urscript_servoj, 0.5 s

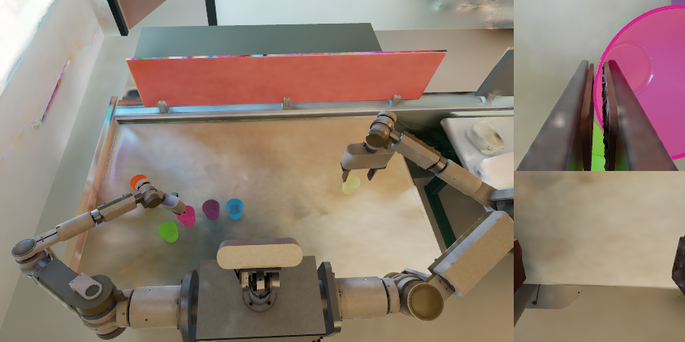R joints 24 38 -106 -71 -104 -126, 423 -371 402, 0 -1 -100, 3 -100 1, 84. L joints 18 33 -110 -76 66 -33, 458 327 104, 12 -20 -97, -38 -91 14, 4. Camera -141 16 1335, 54 -3 -84, -4 -100 1
servoj([0.4167, 0.6599, -1.8563, -1.2318, -1.8160, -2.1937]) # right
rq_move(0) # right
servoj([0.3216, 0.5829, -1.9174, -1.3270, 1.1500, -0.5720]) # left
rq_move(243) # left

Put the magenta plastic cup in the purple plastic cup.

servoj([0.1025, 0.7138, -1.9235, -1.4515, 1.2942, -0.7935]) # left
rq_move(255) # left
